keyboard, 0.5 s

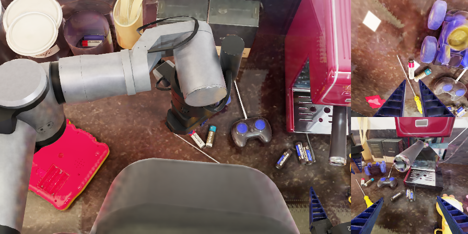R 313 807 155, -21 28 94, 98 1 21, 103. L 43 864 294, 0 100 0, 80 0 61, 26. Camera 931, 0 94 34, 100 0 0

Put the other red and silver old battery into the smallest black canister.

L> f30 w3 k1 e1
